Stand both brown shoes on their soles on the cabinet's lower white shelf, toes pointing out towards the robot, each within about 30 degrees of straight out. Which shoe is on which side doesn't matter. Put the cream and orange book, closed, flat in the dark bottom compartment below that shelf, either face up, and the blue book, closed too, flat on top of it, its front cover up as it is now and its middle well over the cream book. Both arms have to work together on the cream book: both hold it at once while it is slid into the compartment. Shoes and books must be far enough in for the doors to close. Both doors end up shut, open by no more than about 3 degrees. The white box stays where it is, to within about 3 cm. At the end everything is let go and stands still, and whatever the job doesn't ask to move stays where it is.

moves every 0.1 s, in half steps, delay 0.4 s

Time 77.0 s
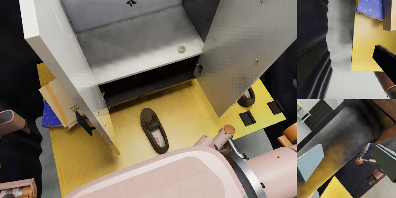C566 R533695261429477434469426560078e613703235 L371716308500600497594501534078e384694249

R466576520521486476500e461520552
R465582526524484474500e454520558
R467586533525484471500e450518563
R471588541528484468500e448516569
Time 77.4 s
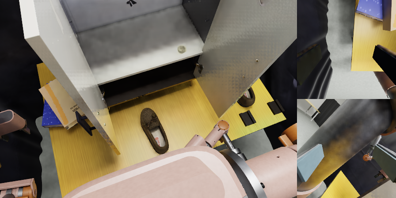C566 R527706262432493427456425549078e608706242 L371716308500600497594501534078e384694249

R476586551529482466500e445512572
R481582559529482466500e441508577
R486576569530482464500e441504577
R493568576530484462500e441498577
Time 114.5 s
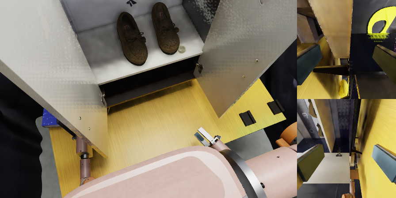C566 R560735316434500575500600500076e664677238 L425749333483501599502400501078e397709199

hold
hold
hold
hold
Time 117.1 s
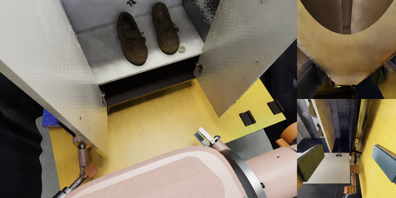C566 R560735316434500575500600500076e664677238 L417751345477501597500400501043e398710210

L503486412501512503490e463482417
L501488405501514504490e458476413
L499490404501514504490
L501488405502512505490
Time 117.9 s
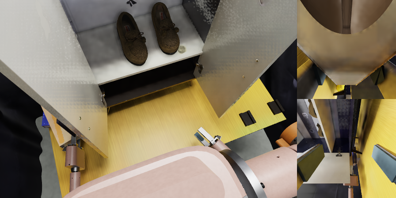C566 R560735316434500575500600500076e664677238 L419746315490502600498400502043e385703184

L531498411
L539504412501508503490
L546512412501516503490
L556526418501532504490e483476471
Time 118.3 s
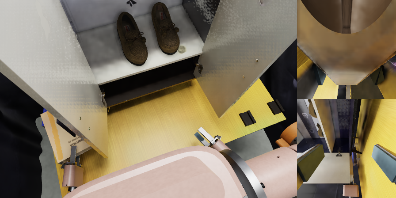C566 R560735316434500575500600500076e664677238 L423745296494502600498400502043e382698171

L565538423501544504490e473480486
L583536444502544507490
L597528464502540505490
L609510491505528504490e538522507
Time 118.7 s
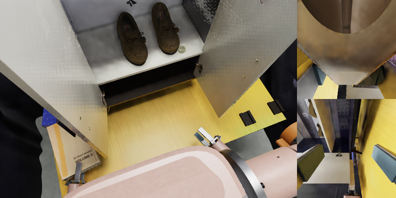C566 R560735316434500575500600500076e664677238 L433748279506502600496400502043e380694166

L612498507505518504490e569526490
L614490512504512501490
L612488512502512501490
L606476518504512501490
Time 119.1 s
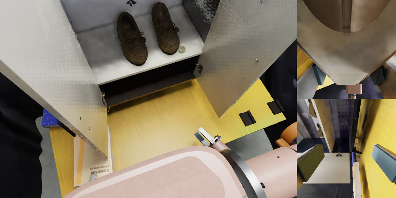C566 R560735316434500575500600500076e664677238 L451756270534503594499400504043e380694166

L601464525504510499490e569514490
L582446539504506499490e570508482
L565436550504504501490
L547432561
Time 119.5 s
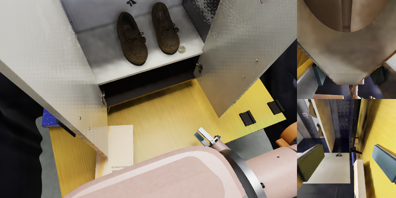C566 R560735316434500575500600500076e664677238 L474755272542504591500400504043e392699166

L537432570
L528440578
L522446582e567512515
L514460570504496501490e559510514
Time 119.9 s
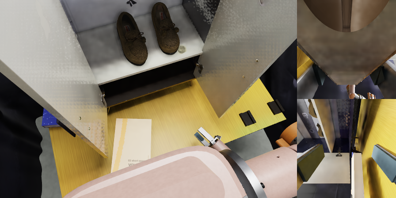C566 R560735316434500575500600500076e664677238 L488745281546503589500400504043e404701165

L506472555503494503490
L502484530
L500488513
L499492504
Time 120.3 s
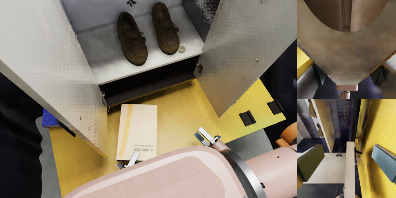C566 R560735316434500575500600500076e664677238 L493737294546503589499400503043e412703167

L497492503
L497492503
L499494502
L499496502
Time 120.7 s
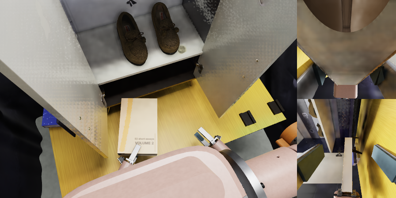C566 R560735316434500575500600500076e664677238 L494735299545503589499400504043e417704168

hold
hold
hold
R481500487
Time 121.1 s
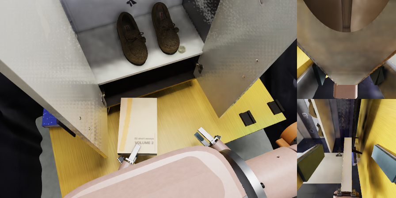C566 R560735316434500575500600500076e663677237 L494735299545503589500400503043e417704168

R462500474500502500500
R437498457500506500500
R420498443500506500500
R410500437499506502500
R410500437499508502500
R408498436497508501500
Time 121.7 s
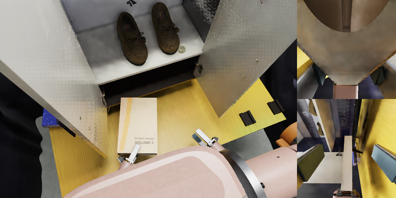C566 R554735312436500577501600501076e658679233 L494735300545502590500400503043e417704168

R410498437497506501500
R410498441499506502500
R408500447499506502500
R418500480
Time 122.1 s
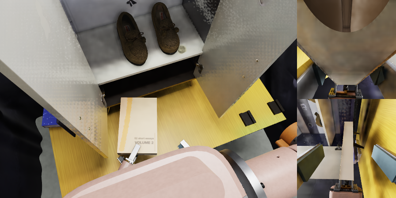C566 R535735299439500579501600501076e643684222 L494735300544502590500400503043e417704168

R428498513499504502500
R446498538
R458498547
R469498546
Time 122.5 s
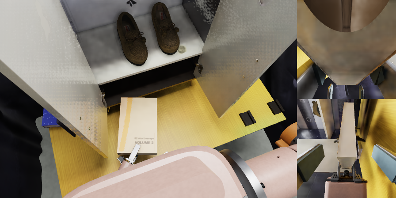C566 R517735289441500581500600500076e628687214 L494735300545502590500400503043e417704168

R473500541
R484500522500500500460
R495498509500500500460
R500500500500500500460
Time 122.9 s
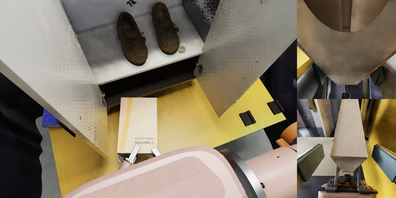C566 R509734296443499582500600501076e620691215 L494735300545502590500400503043e417704168

R500500500501500498460
R500500500501500498460
R500500500501500498460
hold
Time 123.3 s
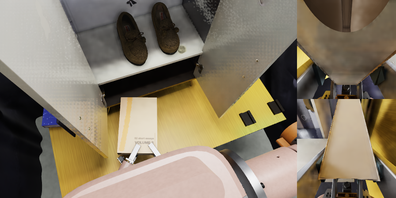C566 R506734301443500582499600499044e617693217 L494734300544502590501400502043e417704168

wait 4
R495500520 L496500518
R491500537500498500490 L492500535500498500490
R489500556502494501490 L487500555502494501490
R489500568502492501490 L488500566502492501490
R491500573500492500490 L490500571500492500490
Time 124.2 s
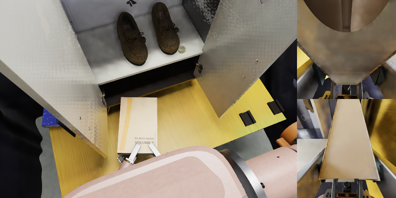C566 R506735302443501582499600499043e617694219 L494735300545502589501400502043e418704170

R491500573500492500490 L490498571500490500490
R491498573502490501490 L491500569500490500490
R493498574502490501490 L491500569500490500490
R495498575503488499490 L493498568501488498490
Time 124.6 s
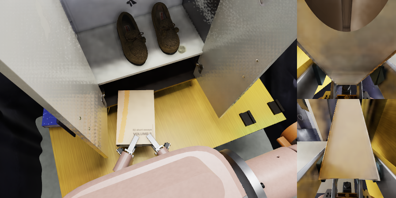C566 R504735314439500579499600499043e618698226 L492735313540502591501400502043e423706176

R494500572501488498490 L493498568501488498490
R494498572500490500490 L494500566500488500490e530506553
R494498572502490501490 L494500566500488500490e525504555
R495498570502488501490 L495498564501490498490
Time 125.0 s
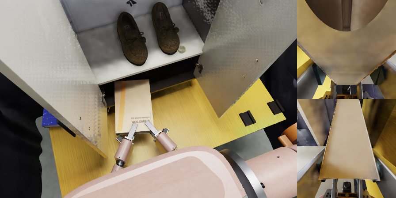C566 R502735329433500574499600499043e621703240 L490735326533502594501400502043e430708185

R497498569502488501490 L497498563500490500490
R498498567502488501490 L497500563500488500490
R498498567503488499490 L498500561501488498490
R498496567501488498490 L500500561500488500490e497502569
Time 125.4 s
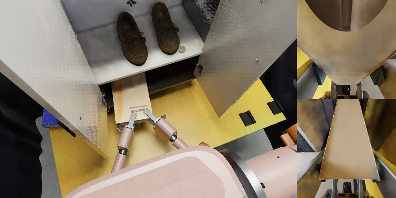C566 R501735341428500570499600499043e624706254 L489735338527502596501400501043e436709194

R498498567500488500490 L500498561500488500490
R497506550502492501490 L501506547500492500490
R498514535 L498516531
R497516520 L499520516e470502544
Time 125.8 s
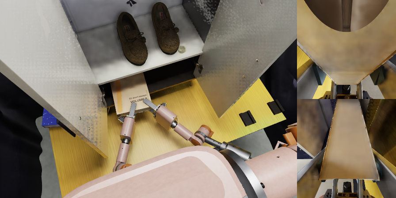C566 R500735356422500562500600499043e628706274 L488735351517501598500400501043e442708206

R496518511 L499522510e465502541
R498512506 L500514506
R499506502 L501508503
L500506500
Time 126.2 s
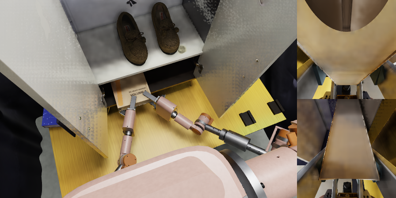C566 R500737363420500560499600499043e628705285 L488737358513501599501400501043e439708216

L500506500
L502506501
L502506501
L500506500
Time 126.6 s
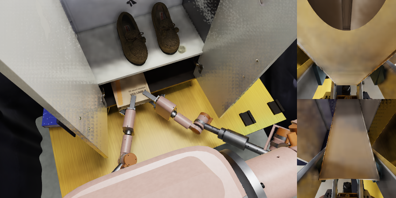C566 R499738364420498560498600501043e627705286 L488737359513500599502400499043e435709220

L500506500
R502502501498498499532 L502506501498500499533
R502502501498498499532 L502506501498500499533
R500500500500500500524 L500500500500500500525
L500500500
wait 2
L503504499
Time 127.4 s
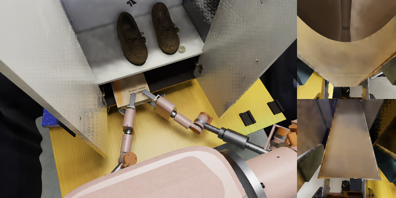C566 R499738364419499559500600503074e627705286 L487737360513499599500400499074e435709221

L503504499
R515500488500502500500 L501502479
R530498474500504500500 L501500460500504500500
R542498458498506499500 L505500432498508499500e463512443
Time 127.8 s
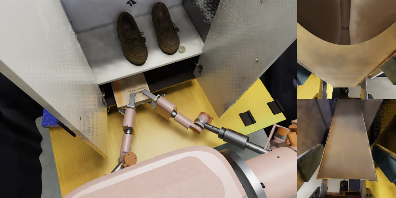C566 R499738364419499559501600503074e628705286 L487736360512499599500400499075e435709220

R551498450498508499500 L507500413497510501500
R536500457497508501489 L507502396496510499500
R518500468497508501489 L504504385496512501500
R502500475496508501482 L502506374496512501500
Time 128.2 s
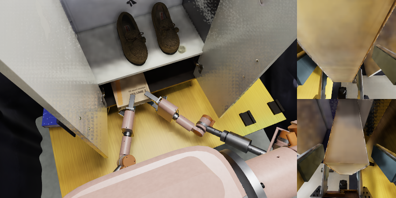C566 R504738359421499561501600503074e630705280 L487736353515499599500400499075e432710213

R490498480496506501485 L497508368494512500500
R484500484496506499480 L489512367493508502500
R481498487498506499485 L478514367
R479498488497506501481 L463516370497498501500
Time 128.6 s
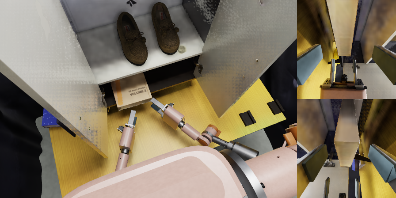C566 R509738352424500565501600502056e633705270 L488736331522502598500400502075e423710195

R477500488496506501485 L451516375e453462405
R477500488496508501480 L436518385501496503500e450458413
R479500488496508501485 L426520391502494505500
R475500487496506501485 L405524414
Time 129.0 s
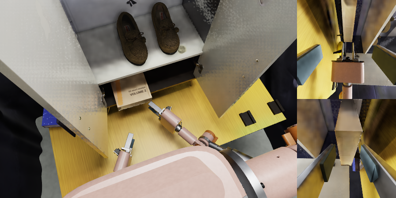C566 R505737349427501568502600501029e628706262 L484738305525505597501400505075e413706176

R472500488496506501489 L392524435
R461500484494510500500 L380526467e414464480
R451500483492514499500 L374526492e422468494
R456498504494510500500 L370526514498502506500
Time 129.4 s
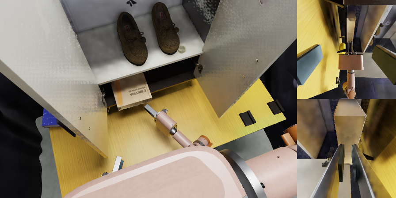C566 R501737347430503571502600498005e621707256 L471741285522504597501400504075e402700163

R469498527497506501500 L373528525496502505500
R482498540 L374524539494502504500
R487500538 L377522548492504504500
R487498538 L385520557490504503500
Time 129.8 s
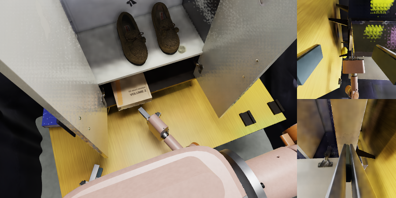C566 R492737344435507576503600494000e609708248 L444747280523505597502400505075e382692161

R487498538 L390520561490502503500
R485498543 L403518570490500503500
R485500550 L415518578492500506500
R483500554 L421516580490500505500
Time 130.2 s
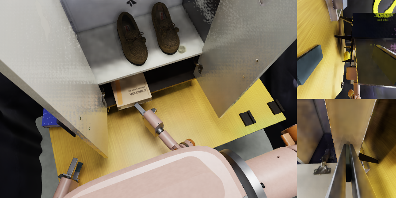C566 R489737351436506577504600495000e603709250 L422750289524509597502400509075e368688167

R482498551 L424516577490500503500
R484498547 L419514567490498503500
R487500542 L413514556490498505500
R505498510 L412512552488498504500
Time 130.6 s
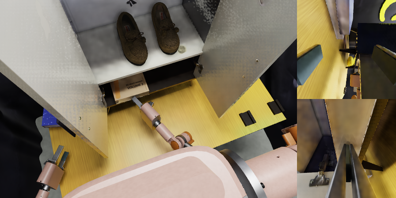C566 R486737361436506577504600495000e599711258 L402755305524518595504402517075e357685179

R522494480 L413510550487498506500
R549494451499500502514 L433508540490498505500
R569494437500500500506 L453506532493498502500
R588494442 L479504518
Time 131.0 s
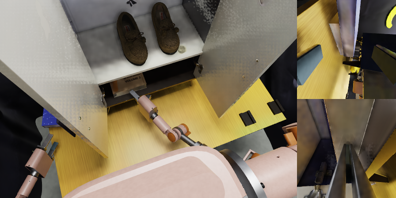C566 R484737368437506577503600495000e599711263 L385758317522526594505403525075e351683188

R599490452499502502500 L494502504
R611488469501502503515
R612488478504502501516
R614488483504502501515
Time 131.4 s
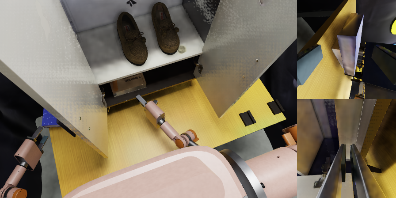C566 R494736359436507577503600494005e607710256 L375759323521531593506405530075e347680194

R614488483504502501510
R614488483502502501513
R613488485502502501510
R607488484504502501511
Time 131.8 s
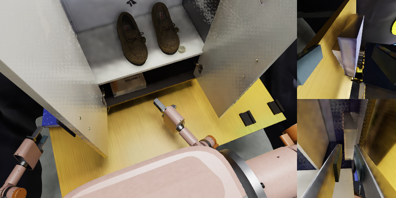C566 R519733353438504578501600496025e629703250 L374759324521531593506405530075e347680195

R603488485504502501508
R576492488502500501507
R553496493
R527498497
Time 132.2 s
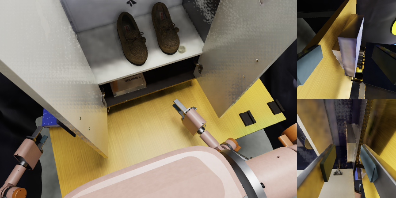C566 R538731350439502579500600498041e645695248 L374759324521531593506405530075e347680195

R509498499
hold
hold
hold
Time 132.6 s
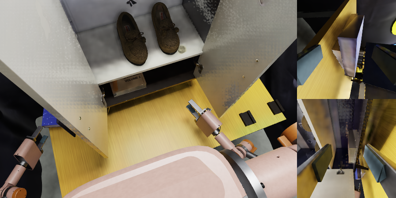C566 R553729348439500579500600499050e656688248 L374759324521531593506405530075e347680195

L500502519
L499504538502502501500
L500506555
L498506565
L502504562
L504502554
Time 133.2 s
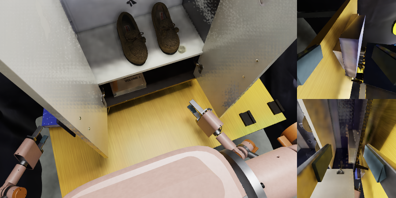C566 R553729348439500579500600499050e657687248 L374760327521531593506405531075e347681198

L508500545
L508498539
L505496521500500500475
L502494507500502500475
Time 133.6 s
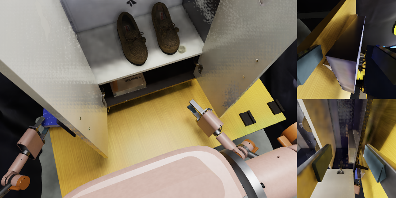C566 R553729348439500579500600499050e657687248 L374761338521531593507405530075e349683207

L500492500500500500460
L501488503502500501460e506506489
L500494500500500500460
L499502497499500502460
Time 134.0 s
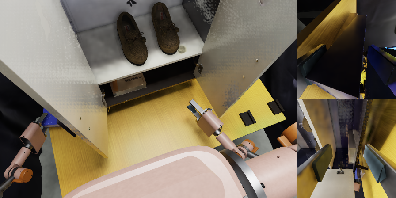C566 R553729348439500579500600499050e657687248 L375762342522532592507405531057e351685211

L501504498499502502460
L501504498499502502460
L501504498
L503504499
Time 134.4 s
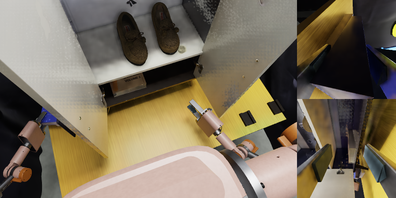C566 R553729348439500579500600499050e657687248 L375758344521529593505404529047e351685210

L503504499
hold
L499488497508500501490
L499472496520500498490
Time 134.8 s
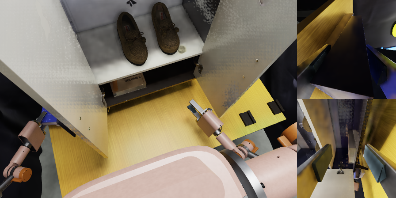C566 R553729348439500579500600499050e657687248 L375758344522529593505404529047e351685210

L503460492528500493490
L501454492530500492460
L498454487530500493463
L498454480529500491464
